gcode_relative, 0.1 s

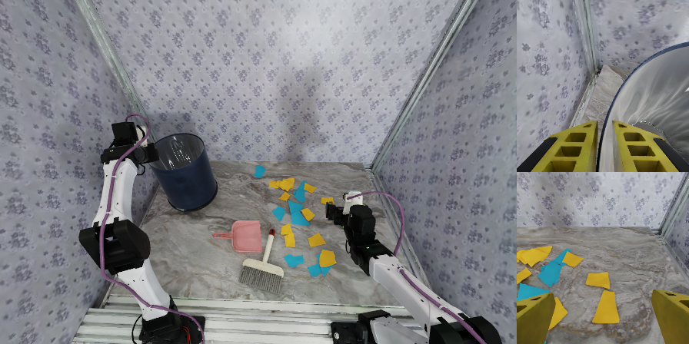R 375 -280 179, 93 -9 -36, -7 -100 7, 79. L 514 470 300, 74 24 -63, 31 -95 -1, 9. Camera -65 9 831, 68 4 -73, 4 -100 -2

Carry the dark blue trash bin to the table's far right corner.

T1 G91 G1 X-1.3 Y8.0 Z10.6 A0.0 B0.4 C0.8 S78.9
T2 G91 G1 X0.2 Y0.2 Z1.0 A0.2 B-0.1 C0.1 S0.0
